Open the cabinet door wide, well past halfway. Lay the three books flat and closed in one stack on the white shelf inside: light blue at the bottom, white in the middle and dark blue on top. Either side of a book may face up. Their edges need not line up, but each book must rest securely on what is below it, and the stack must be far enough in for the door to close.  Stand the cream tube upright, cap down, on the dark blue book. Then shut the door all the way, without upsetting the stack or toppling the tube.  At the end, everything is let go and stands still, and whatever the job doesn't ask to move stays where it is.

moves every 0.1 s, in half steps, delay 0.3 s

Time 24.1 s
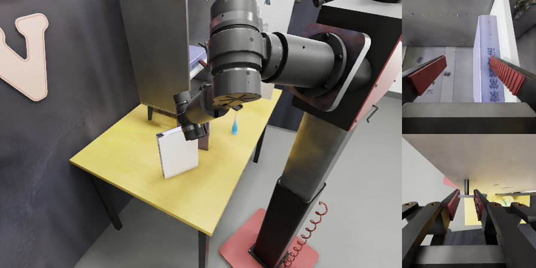C541 R598577541483594470413500549029e651561572 L499615539453500588500600501086e490604399

L496506498
L517502477496496500500
R500498500 L537498456492494498500
Re536478513 L542508439480490491500
Re549470515 L532520428465486488500
L518532419456482485500e526498514
L512540414451482485500e527488526
Re535476510 L505540410449482486500
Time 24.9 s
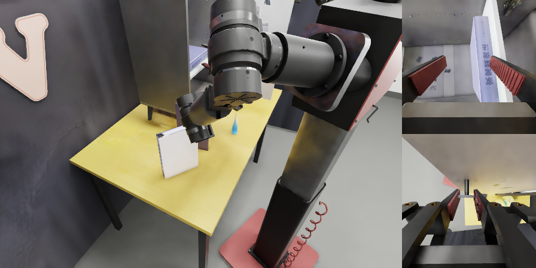C541 R598577541483594470413500549029e654559573 L503616528446513583502599485086e493605400

Re546468511 L503540406449482486500
L502538399446482487500
L502536394445482489500e520466543
L502532390447482489500e511460542
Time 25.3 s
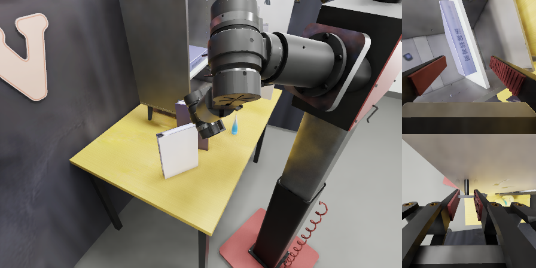C541 R598577541483594470413500549029e658556574 L503626508438547563514586450086e499603404

Re530478507 L500528386446484491500
Re530478507 L501532380446484491500
L503532377446484491500e510482519
L505538376448484490500e501484514
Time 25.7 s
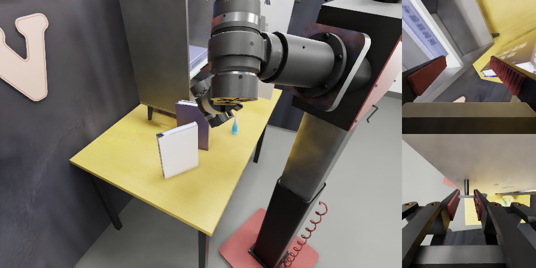C541 R598577541483594470413500550029e661554575 L503633485436570530527558423086e504598410

L505538380449486493500
L505546389454486493500
L509550398460488494500
Re514488503 L510548419468492496500e490504493
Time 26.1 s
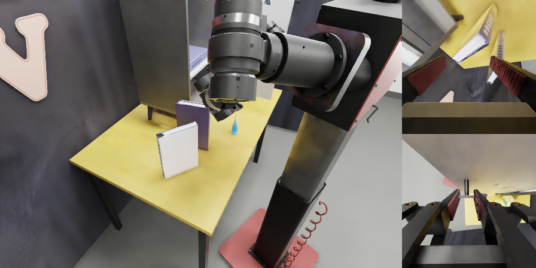C541 R598577541483594470413500549029e663552575 L503640460438578494539525411086e507597412

Re514488503 L509544437475494496500e482498499
L499522468488498498500
L499508488
hold
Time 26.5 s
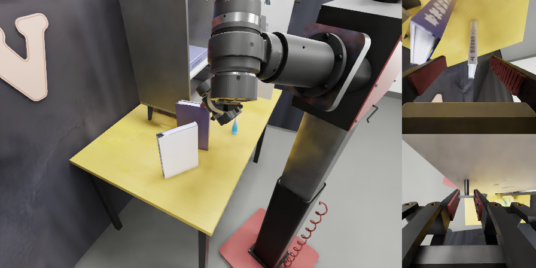C541 R598577541483594470413500549029e665551575 L505649442443577472546501411086e508599411

hold
hold
hold
hold
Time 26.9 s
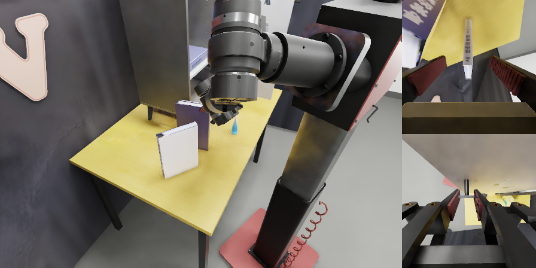C541 R598577541483594470413500549029e665551576 L505650441443576470546500411086e506599410

L482522491501500498490
L462544482502500496490
L449558473503498495480
L445562471503498495488e424510464
L449556473503500495485e427502467
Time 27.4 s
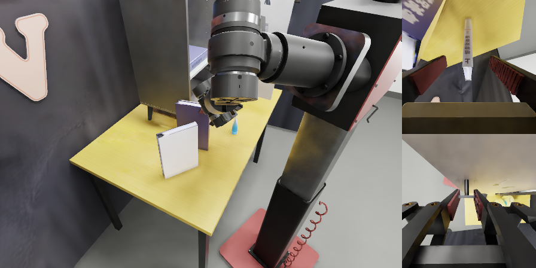C541 R598577541483594470413500549029e665550576 L502655439444578471546500411076e502600407

L451548476500500496492
L470532484499500497460
L489514492500500500460
L496504498500500500460
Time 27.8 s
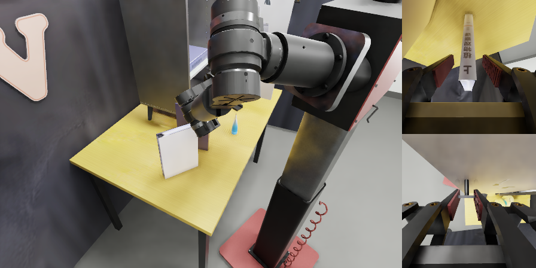C541 R598577541483594470413500549029e665550576 L492666435447580472547500412054e491603401

L500500500500500500472
L500500500500500500471
L502500501500500500471
L502476501
